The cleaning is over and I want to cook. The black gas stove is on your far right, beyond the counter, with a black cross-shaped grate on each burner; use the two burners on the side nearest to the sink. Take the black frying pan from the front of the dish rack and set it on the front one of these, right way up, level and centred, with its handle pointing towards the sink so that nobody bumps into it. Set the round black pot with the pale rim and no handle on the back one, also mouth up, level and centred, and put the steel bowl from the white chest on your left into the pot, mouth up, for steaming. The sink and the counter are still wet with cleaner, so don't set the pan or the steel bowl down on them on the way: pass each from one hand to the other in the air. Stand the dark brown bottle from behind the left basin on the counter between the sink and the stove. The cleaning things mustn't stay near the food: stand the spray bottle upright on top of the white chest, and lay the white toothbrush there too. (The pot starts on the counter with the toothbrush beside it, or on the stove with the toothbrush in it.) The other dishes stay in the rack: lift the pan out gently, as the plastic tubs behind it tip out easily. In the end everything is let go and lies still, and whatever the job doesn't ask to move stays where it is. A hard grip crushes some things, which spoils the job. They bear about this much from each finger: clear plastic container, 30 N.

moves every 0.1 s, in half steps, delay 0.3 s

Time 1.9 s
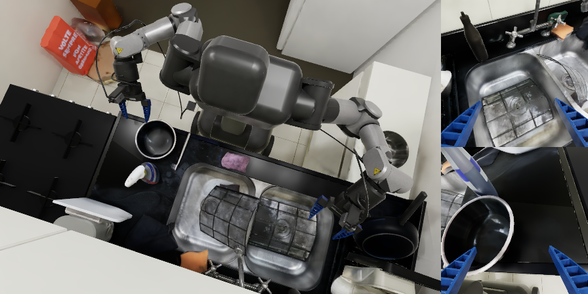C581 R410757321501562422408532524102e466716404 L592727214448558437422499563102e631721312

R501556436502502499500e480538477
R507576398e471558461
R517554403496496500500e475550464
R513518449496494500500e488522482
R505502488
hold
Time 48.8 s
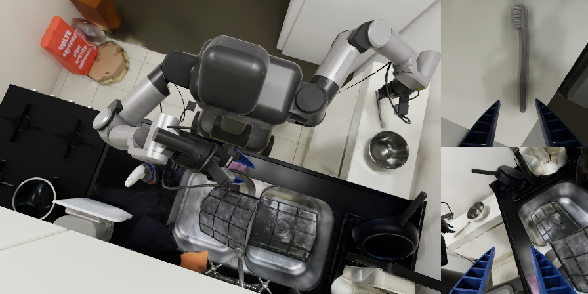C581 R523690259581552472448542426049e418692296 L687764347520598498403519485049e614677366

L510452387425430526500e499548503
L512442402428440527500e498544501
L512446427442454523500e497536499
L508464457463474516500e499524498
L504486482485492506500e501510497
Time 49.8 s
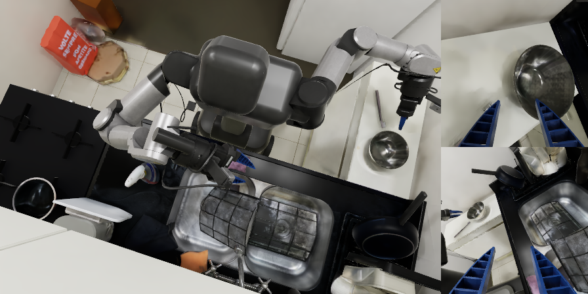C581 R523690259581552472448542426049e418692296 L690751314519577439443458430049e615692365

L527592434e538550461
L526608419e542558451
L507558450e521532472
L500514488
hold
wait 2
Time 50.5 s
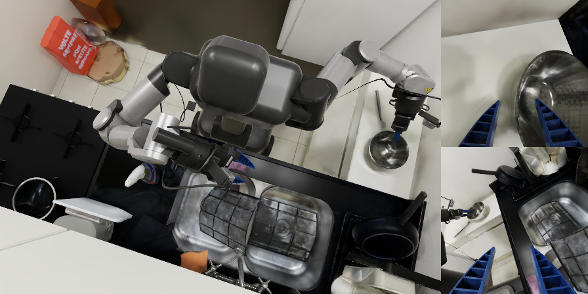C581 R523690259581552472448542426049e418692296 L695766303518577438442458430049e620698360

L503500501500500500460
L501500502500500500460
L500500500500500500464
L499500498500500500483
hold
hold
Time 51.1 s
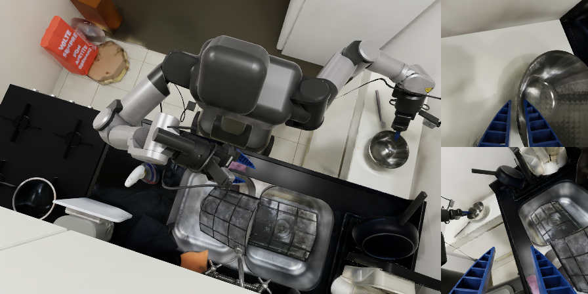C581 R523690259581552472448542426049e418692296 L695766303519577439442458430010e620699360

hold
L501476502
L500450500
L501434497
L501434497
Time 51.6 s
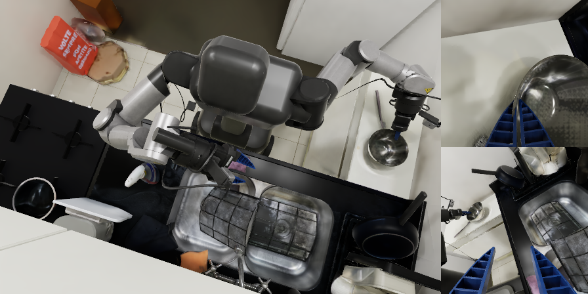C581 R523690259581552472448542426049e418692296 L694765303519577439443458430003e619697360

L502460499
L501484497
L500498496
L500498496
L500498496
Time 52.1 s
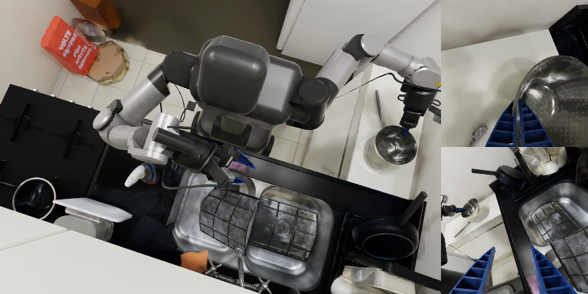C581 R523690259581552472448542426049e418692296 L695754304519577439443458429003e619692362

L498498497
L498498497
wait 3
L471512468497510506497e504508495
L387542392490538524497e513534482
L278562317484570541497e522566462
L343538375488550527497e515546473
L314516384484558529497e516552463
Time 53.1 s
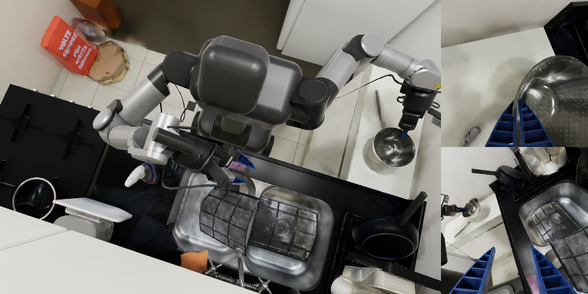C581 R523690259581552472448542426049e418692296 L689756298511576436440454434003e620693360

L239498378480580539497e517568449
L310492414485558527497e512548461
L360482455487546518497e509536467
L377482473490542515497e507530471
L426486482493524508497e504518482
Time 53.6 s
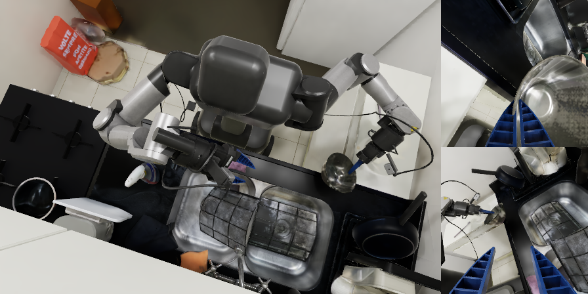C581 R523690259581552472448542426049e418692296 L632761262448560439434427485003e624708351

L486498496
hold
hold
hold
hold
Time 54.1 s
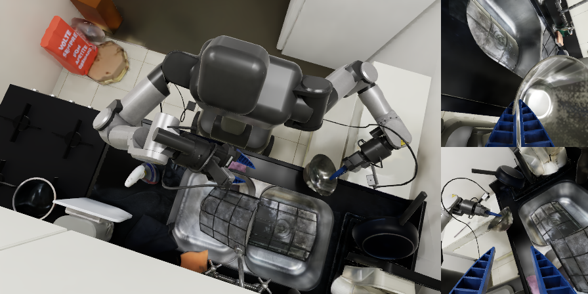C581 R523690259581552472448542426049e418692296 L616758259434553447437422500003e625712346

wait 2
L493502495501502502497e503504494
L468506479502510503497e507512480
L431508458502518503497e513522458
L396506441503528505497e517528440
L372500432500534504497e521532419
L353490429498540501497e520532404
L337480438498542497497e515528391
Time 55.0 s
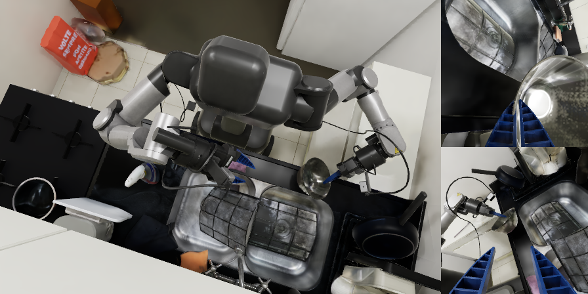C581 R523690259581552472448542426049e418692296 L607760253429553454439421503003e626715340

L333468447493544492497e511520384
L336460461490544490497e505508378
L347454476487540485497e501496378
L361452489483538482497e496484383
L378452499479534482497e492474392
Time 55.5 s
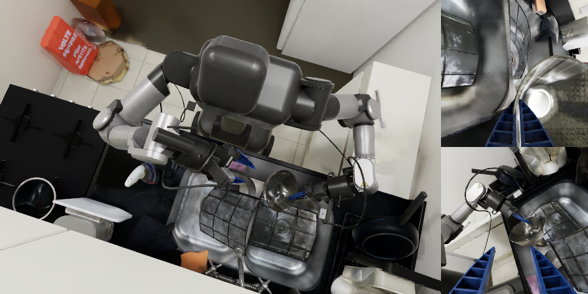C581 R523690259581552472448542426049e418692296 L568756238419555481442423524003e630721315

L397456505478528480497e490466405
L416462510479522482497e488462417
L433466512479518487497e490462432
L452474513482514489497e492466449
L468480509488510491497e493472463
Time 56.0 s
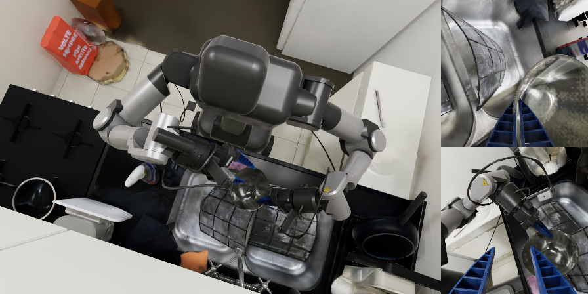C581 R523690259581552472448542426049e418692296 L537745236426566494440438551003e629716288

L481488504492506493497e494482478
L492494502495502498497e498492492
L498498501
hold
hold
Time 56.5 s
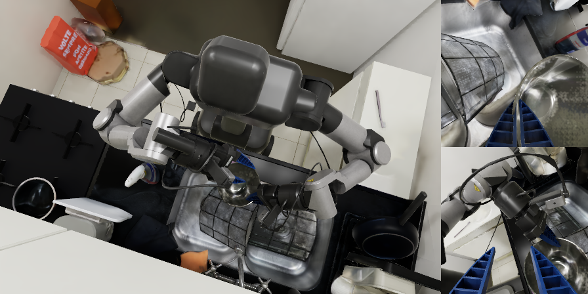C581 R523690259581552472448542426049e418692296 L527740238430571492441449563003e627709278

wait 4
R450564459504512519500e485506518
R343686407512532550500e456520557
R371652433513526539500e465518547
R391624474518518531500e473512538
R438566487506508519500e486504519
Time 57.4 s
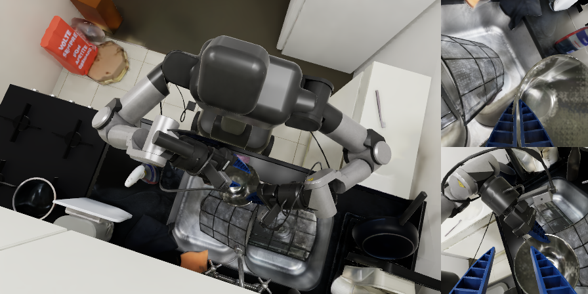C581 R514700253573560467439536429049e416692297 L527740238430571492441450563003e627709278

R473532497506506506500
hold
hold
hold
hold
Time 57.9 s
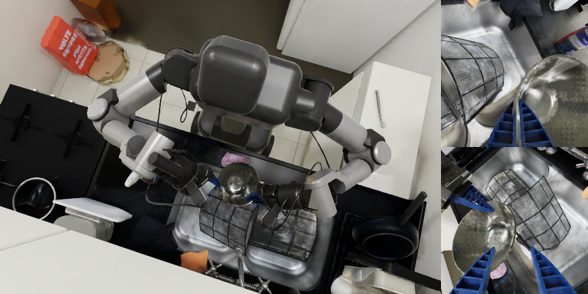C581 R495721246556576465425528440049e411696305 L527740238430571492441450563003e627709278

R512518489e508510493
R538556470496500500500e525534479
R563588465496498500500e539554471
R558578481498496501500e536546478
R530540497e517522490
R510510501
hold
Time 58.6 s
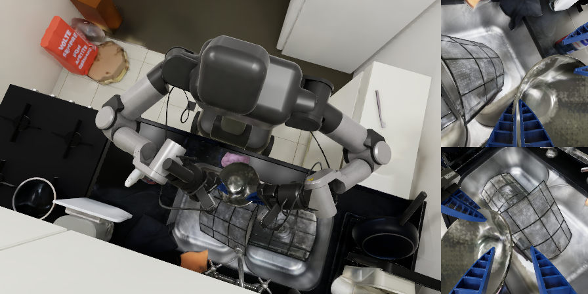C581 R504734239555574462425524438049e415701302 L527740238430571492441450563003e627709278

hold
hold
R502502499500500500460
R500500500500500500460
R500500500502500499465
R500500500500500500484
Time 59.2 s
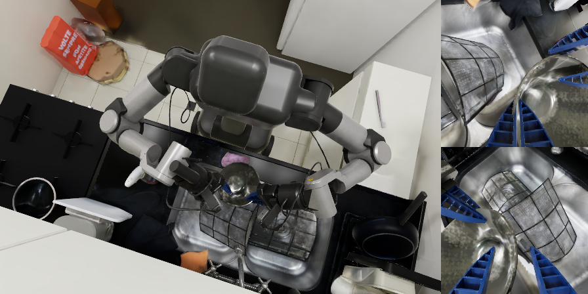C581 R505735239555574462425524438042e417703301 L527740238430571492441450563003e627709278

R496500497500500500492
R497500499500500500492
R497502499500500500492
hold
hold
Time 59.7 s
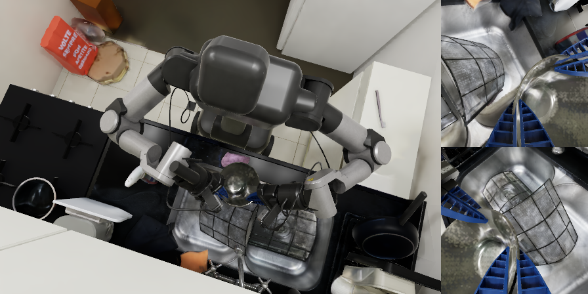C581 R506735239556574463426525438009e417704301 L527740238430571492441450563003e627709278

hold
hold
L500502500502500499527
L500502500502500499527
L500502500499500498519
R504498503
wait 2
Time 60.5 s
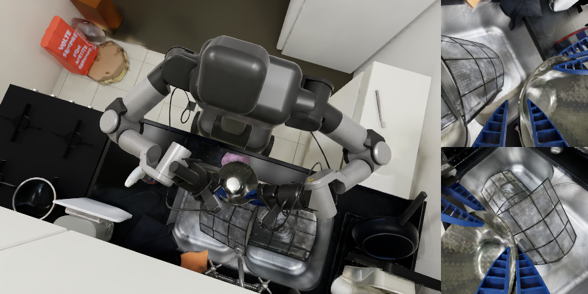C581 R505736239555574463425525438007e417704301 L527740238430571492441450563027e627709278

hold
L507468501500500500540
L514436501500500500540
L517418497497500502540
L517420497498500501540e517436497
L510452497498498501527e513452499
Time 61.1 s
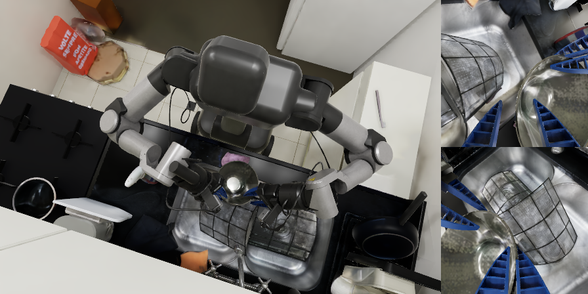C581 R505736239556574463425525438007e417704301 L529734239431572493441449563062e628706277

L502484495498498501511
hold
hold
hold
hold
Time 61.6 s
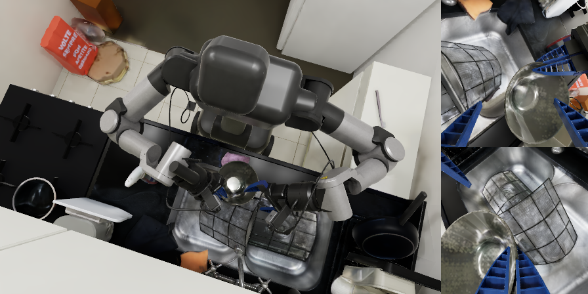C581 R505736239556574463425525438007e416703301 L531724239431571492441450563100e630698276

R468494472498512501494e493494504
R379474407496546505494e477480520
R248444345492588507494e454462542
R313456396493562504494e467472532
R247428412490578503494e463462544
R107376424483618498494e449440568
R200396455485586502494e463454553
R207386522483584498494e470452553
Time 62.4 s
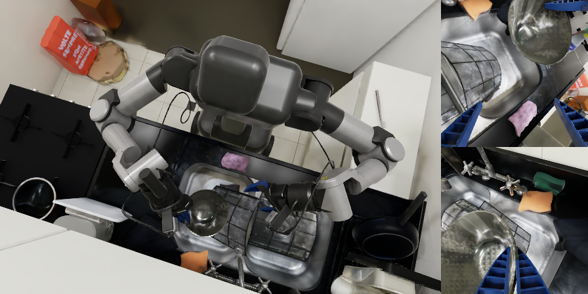C581 R460725214525573437403521486007e409696309 L531724239430571492441449563100e630698276

R303424525488558495494e481468536
R228370575477580497494e476450555
R203356629472596491494e479442565
R289386602480566497494e485456547
R372422590484544495494e493468532
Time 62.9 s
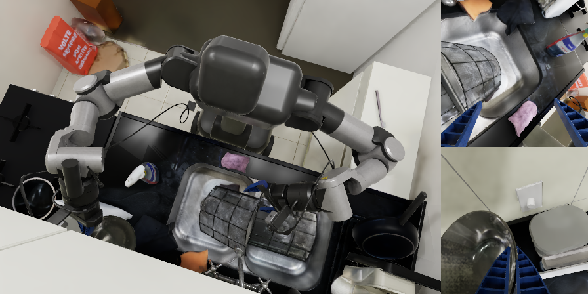C581 R386698215472563427420527554007e401685322 L531724239430571492441449563100e630698276

R396440581485538494494e497476527
R434454553490522499494e498482517
R489496509
R498504501
hold
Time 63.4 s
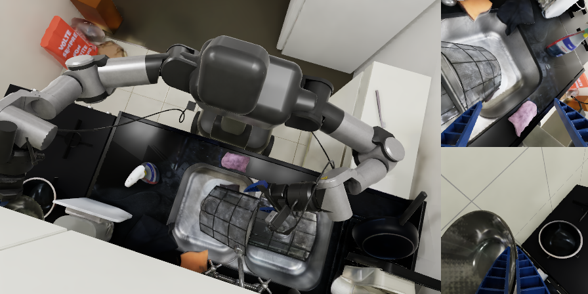C581 R346674238442553438452540578007e399677331 L531724239430571492441449563100e630698276

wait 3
R487510501499504498494e500504496
R453536501496516493494e501516486
R415576504495528487494e504534475
R390622511496538484494e507548468
R382664527499544482494e510558465
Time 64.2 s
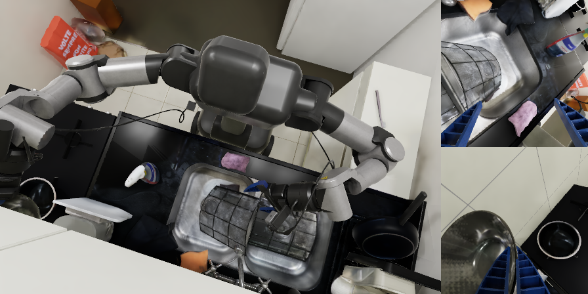C581 R341677238440553440457543580007e399679329 L531724239430571492441449563100e630698276

R391694547507544484494e514564464
R412702561511542487494e518562467
R439688564515534489494e519556473
R465652556515524494494e518542479
R486594536510514497494e511526487
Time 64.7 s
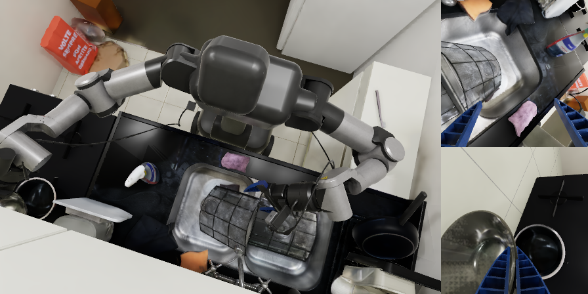C581 R315712245429560462492546589007e401690322 L531724239430571492441449563100e630698276

R494538515505504497494e505510493
R498506501
R500494496
R501494497
R499496498
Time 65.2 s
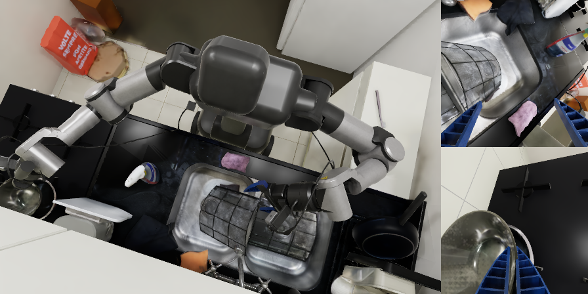C581 R308739256427566479508537592007e404698318 L531724239430571492441449563100e630698276

hold
hold
hold
hold
hold
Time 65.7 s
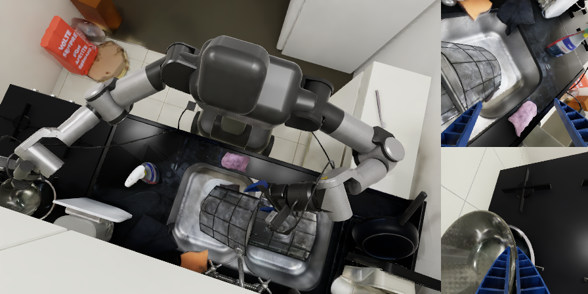C581 R308738255427566479508538592007e404698318 L531724239430571492441449563100e630698276

R500512500
R500524500
R502534503
R500530504
R500530504
R500532504
R500536504
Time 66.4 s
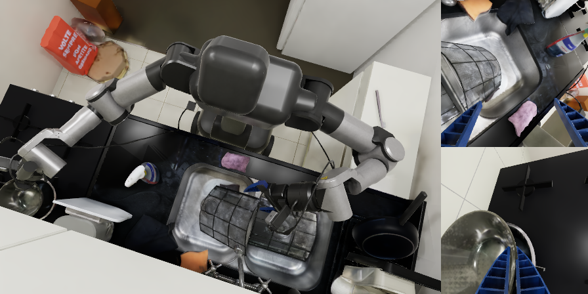C581 R308742255427565478507539592007e405700318 L531724239430571492441449563100e630698276

R500530504
R502530503
R500532504
R501536506
R501530506
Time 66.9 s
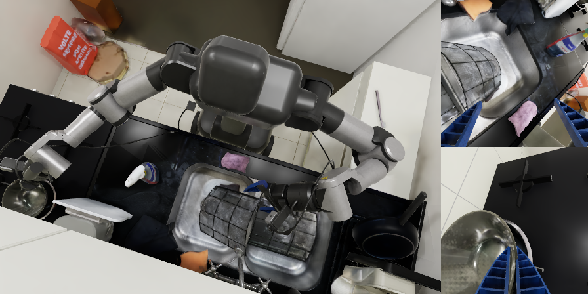C581 R308747254427565478507539592007e406702317 L531724239430571492441449563100e630698276

R500518504500500500516
R500508504500500500516
R500506504502502499511
R502504503
R503504501
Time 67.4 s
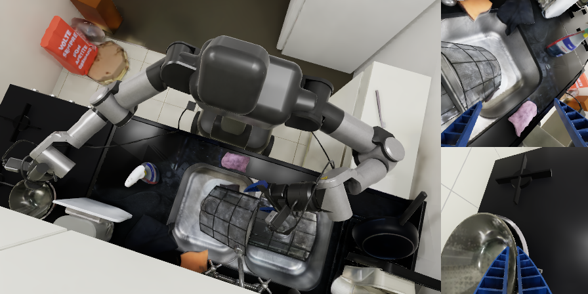C581 R308753255427565478507539592020e406704317 L531724239430571492441449563100e630698276

R503506501
R501506502
R499460503500500500540
R501412502500500500540
R495426498499500503540
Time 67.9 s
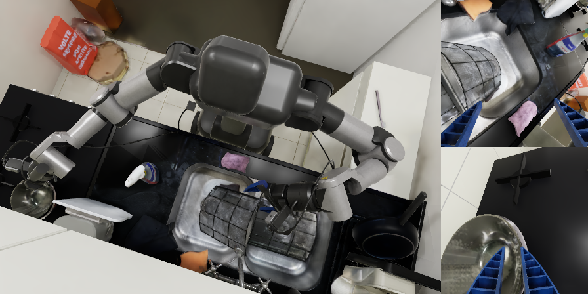C581 R308753255427565479508538592021e406703317 L531724239430571492441449563100e630698276

R497470495499500503540
R500498500500500500534
R500500500500500500518
R500500500500500500505
hold
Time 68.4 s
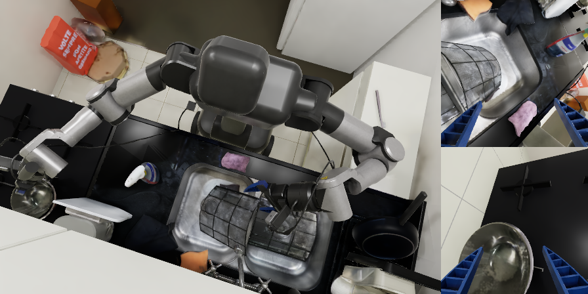C581 R308742255427565479507538592090e405700318 L531724239430571492441449563100e630698276

hold
L496500497499502503500e500504500
L482502492496504509500e494516497
L461504483493508516500e485532490
L441504476490512524500e474546482
L423506472487514530500e464558477
